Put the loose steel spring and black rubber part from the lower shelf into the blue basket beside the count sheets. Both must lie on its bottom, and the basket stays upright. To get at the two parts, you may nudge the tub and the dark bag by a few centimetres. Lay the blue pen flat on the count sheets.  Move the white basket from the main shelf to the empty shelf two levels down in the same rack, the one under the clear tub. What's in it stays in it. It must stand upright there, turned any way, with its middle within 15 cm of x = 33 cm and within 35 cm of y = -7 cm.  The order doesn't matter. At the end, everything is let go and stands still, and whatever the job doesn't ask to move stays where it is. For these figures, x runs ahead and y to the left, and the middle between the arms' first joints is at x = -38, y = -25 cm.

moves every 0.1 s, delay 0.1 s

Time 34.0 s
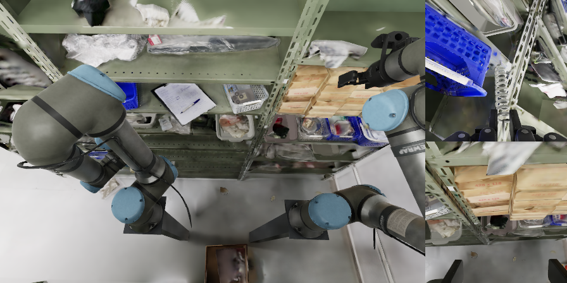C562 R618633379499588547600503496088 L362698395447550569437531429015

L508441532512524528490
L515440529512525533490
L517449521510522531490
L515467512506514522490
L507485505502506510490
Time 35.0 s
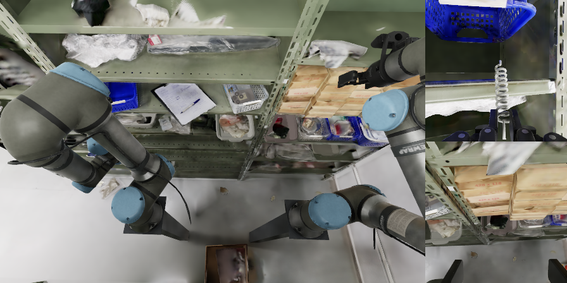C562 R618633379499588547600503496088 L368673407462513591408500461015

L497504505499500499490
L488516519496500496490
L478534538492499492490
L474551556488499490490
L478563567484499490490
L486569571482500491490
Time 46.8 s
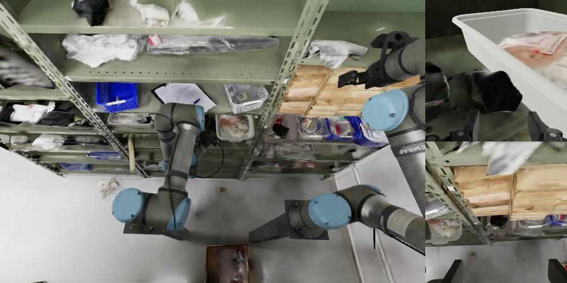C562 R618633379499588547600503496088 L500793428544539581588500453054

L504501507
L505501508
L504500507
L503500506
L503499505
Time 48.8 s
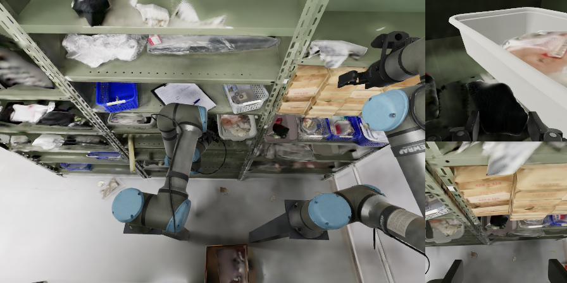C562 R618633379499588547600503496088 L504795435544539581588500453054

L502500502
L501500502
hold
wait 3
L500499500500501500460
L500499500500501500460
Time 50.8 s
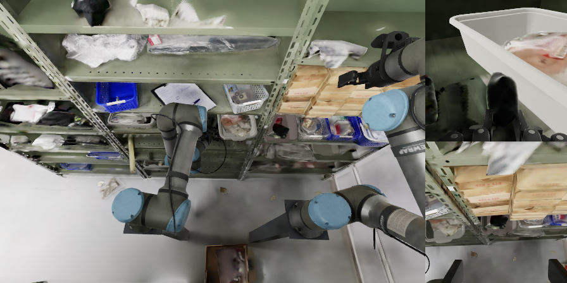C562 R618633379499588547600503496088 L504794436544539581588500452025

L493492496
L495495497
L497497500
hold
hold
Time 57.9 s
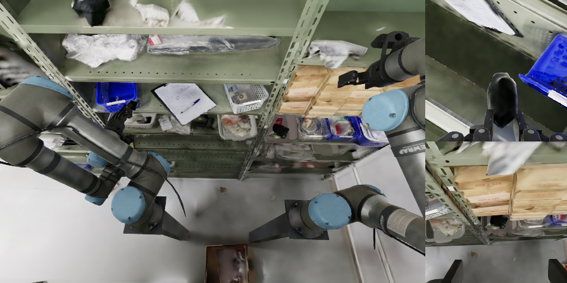C562 R618633379499588547600503496088 L394693408511511599408540506024

L479465491508494532490
L495490497502498509490
hold
hold
hold
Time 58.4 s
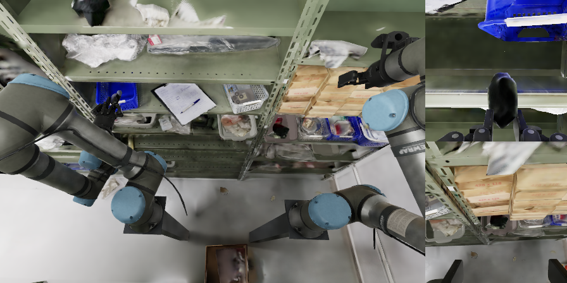C562 R618633379499588547600503496088 L386680405501504600400500501024

hold
L498501502
L493503506499500499490
L487506512498499498490
L482509520496498497490
L478513527495498497490
L476517533492498498490
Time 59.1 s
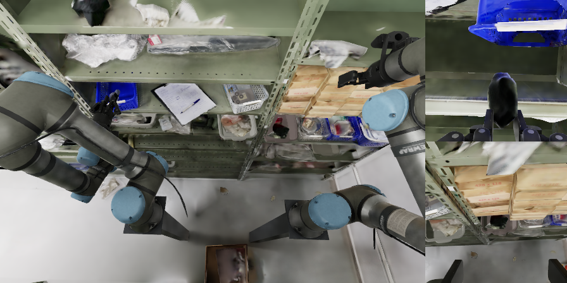C562 R618633379499588547600503496088 L380683409500507600400503500024

L476522538491498498490
L479526542488498499490
L482530546487498499490
L488532547485499500490
L494533546484500501490
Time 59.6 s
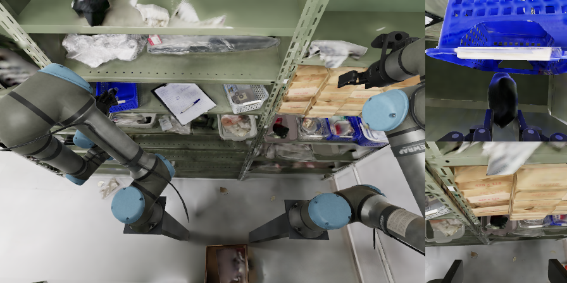C562 R618633379499588547600503496088 L370694427497524597400506496024

L500534543483502502490
L504532539483503503490
L508529535484503504490
L510525529486503504490
L511520522488503504490
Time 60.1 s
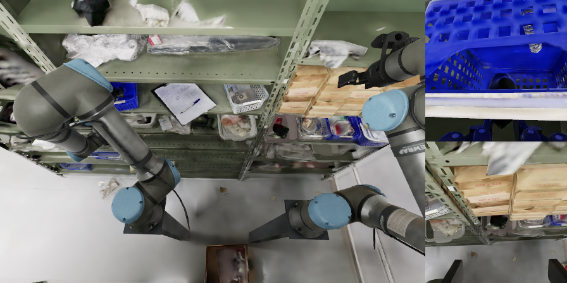C562 R618633379499588547600503496088 L370709445499548588400502497024

L509515516491503503490
L507509509494502502490
L503503504498501501490
hold
hold
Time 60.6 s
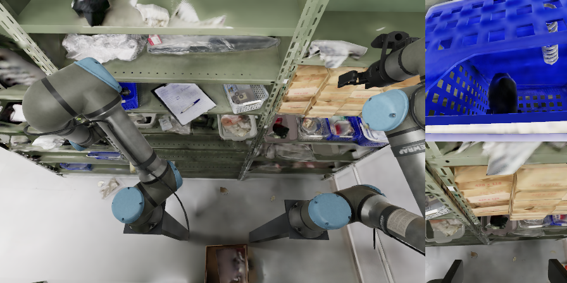C562 R618633379499588547600503496088 L373715451500558582400499501024

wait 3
L500501500
L500502500
L500503499
L500504499
L500504499
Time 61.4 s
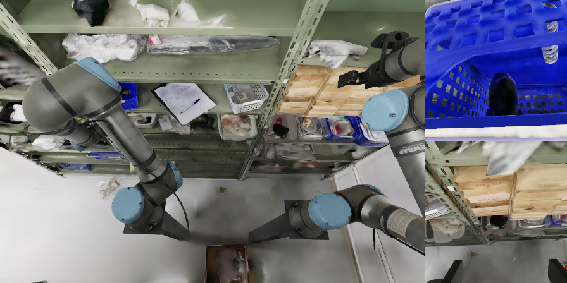C562 R618633379499588547600503496088 L373715451500557582400499501024

L501504499
L501503499
L501502499
hold
hold
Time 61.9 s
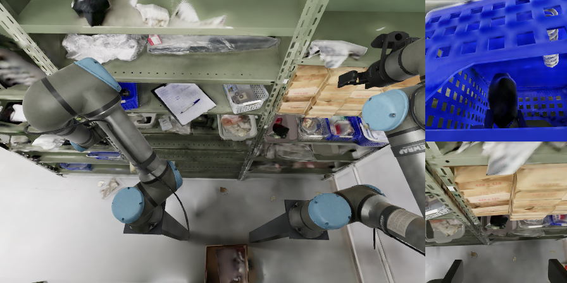C562 R618633379499588547600503496088 L374716451500557582400499501024

hold
L500501500500500500520
L500500500500500500520
L500500500500500500520
L500500500500500500512
hold
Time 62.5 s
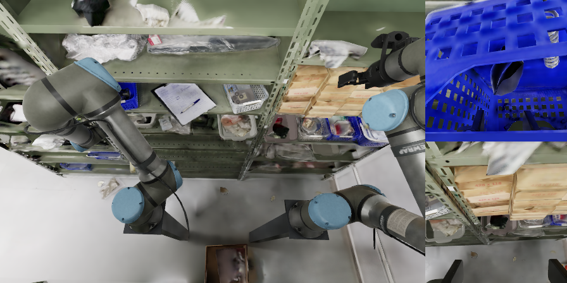C562 R618633379499588547600503496088 L374716451500557582400499501044

hold
hold
hold
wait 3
L500495499502500500500
L500491498504500500500
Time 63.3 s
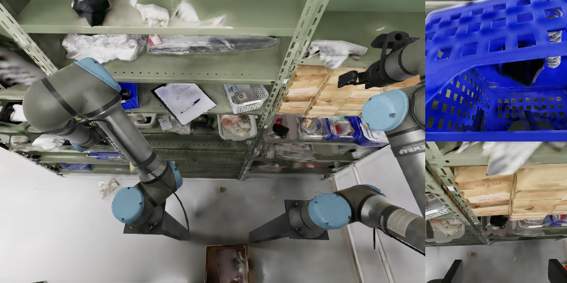C562 R618633379499588547600503496088 L374716451500557582400499501044

L500487497506500500500
L501487497506500500500
L501488496506500500500
L501489496505500500500
L500493498503500500500
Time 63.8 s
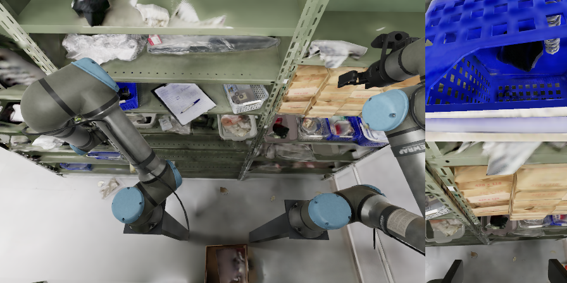C562 R618633379499588547600503496088 L374711449500550587400499501044

L500497499
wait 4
L499498498501500500500
L497495491504499499500
L496490481507498498500
L495486471510498497500
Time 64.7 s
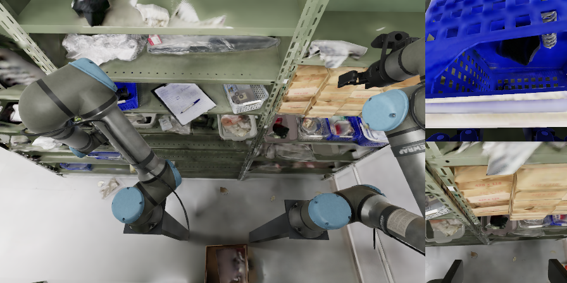C562 R618633379499588547600503496088 L374708447500546589400499500044

L497483463512498497500
L501479457514499498500
L506477453514499498500
L511475452514500499500
L515475453513500500500
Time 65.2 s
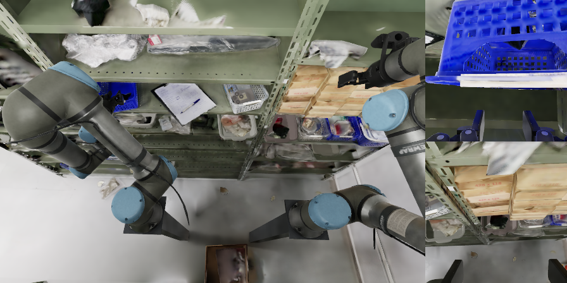C562 R618633379499588547600503496088 L374699429499527596400502498044

L519477458511501501500
L519481465508501501500
L516486474506501501500
L511492484504501501500
L505497493
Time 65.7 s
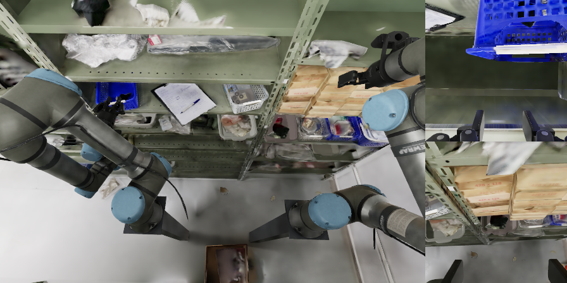C562 R618633379499588547600503496088 L382689413500512599400500500044

L501500498
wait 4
R496505505500497498500
R484518517499489494500
R467538532497478488500
R449557542496468483500
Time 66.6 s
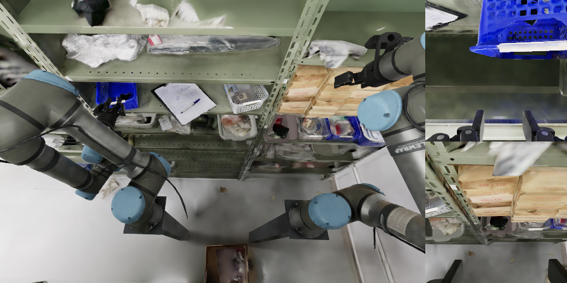C562 R614636382499588547600498504088 L383689412500511599400500500044

R436570542496461479500
R428576536497458477500
R428576526497458477500
R435569516497461479500
R448556507498468483500
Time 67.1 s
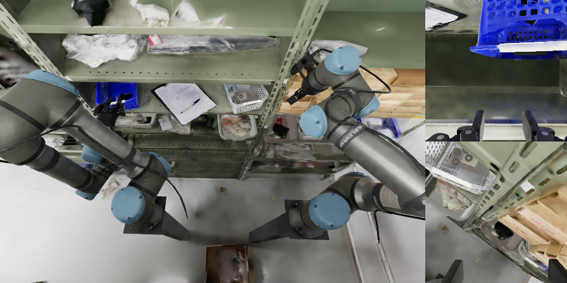C562 R585668397502590543574470560088 L383689412500511599400500500044

R467536502499479489500
R485516500500491495500
R497504500
hold
hold
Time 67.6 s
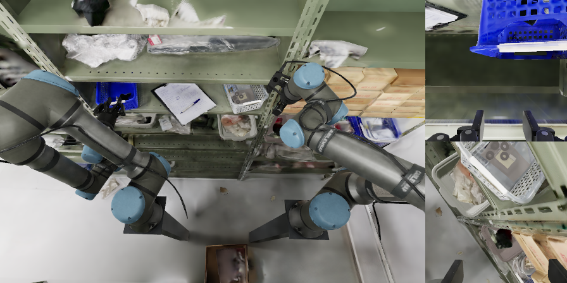C562 R574680398503590542553462576088 L383689412500511599400500500044

hold
R498501502500499500500
R493505507501494499500
R485511514503488498500
R479518520505482496500
R474522523506477494500
R472525525507474493500
R472526524509472492500
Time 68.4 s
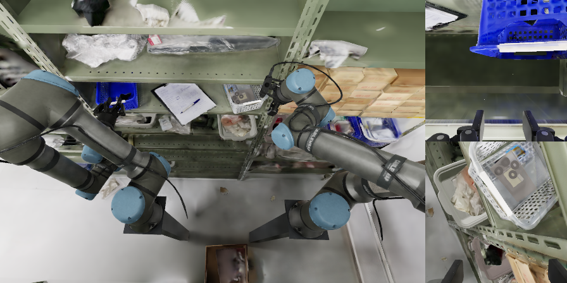C562 R565686406497587548532455583088 L383689412500511599400500500044

R473527522509473492500
R476525519510474491500
R479522516509477491500
R483519511509480492500
R488514508507484493500
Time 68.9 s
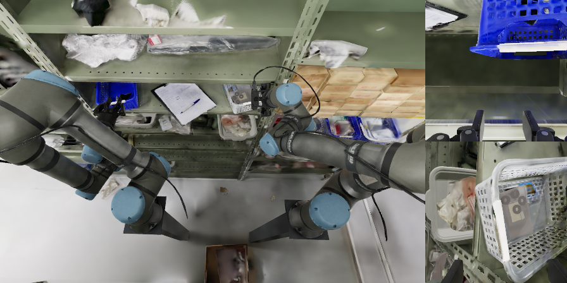C562 R554697414486580558491441580088 L383689412500511599400500500044

R493509504504490495500
R497504502502496498500
R499502500
hold
hold
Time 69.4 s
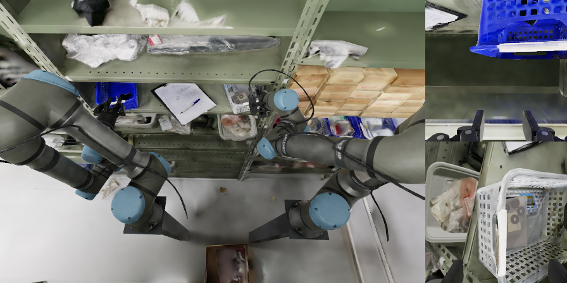C562 R552700416483578561480437575088 L383689412500511599400500500044

hold
R498505503499500500460
R496510506499500500460
R496510507500500500460
R497509508500500500473
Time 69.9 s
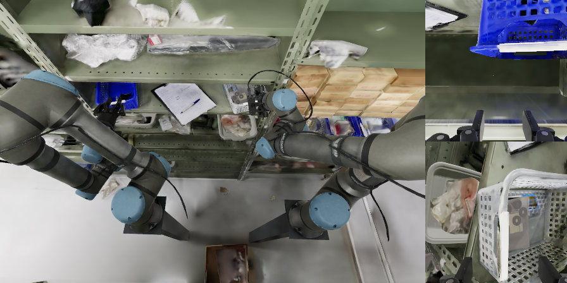C562 R551702417483578560479438576064 L383689412500511599400500500044

R497509508500500500488
R496510508
R496509507
R497508507
R497508507
